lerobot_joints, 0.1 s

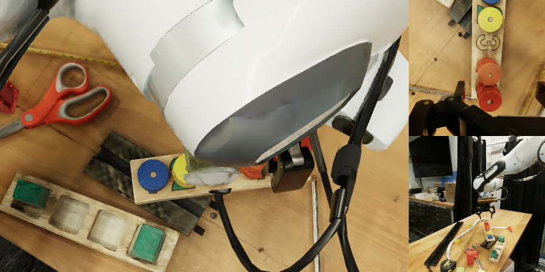R joints 9 22 -19 -99 8 114 28, 620 -80 117, -11 2 -99, 65 76 -6, 79. Camera 461 -134 677, 20 17 -96, 64 -76 0
{"j1.pos": 9.2, "j2.pos": 22.3, "j3.pos": -19.0, "j4.pos": -98.9, "j5.pos": 8.3, "j6.pos": 114.1, "j7.pos": 28.1, "grip.pos": 100}

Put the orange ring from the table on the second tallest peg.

{"j1.pos": 9.5, "j2.pos": 22.3, "j3.pos": -19.5, "j4.pos": -95.3, "j5.pos": 6.6, "j6.pos": 110.1, "j7.pos": 29.5, "grip.pos": 100}
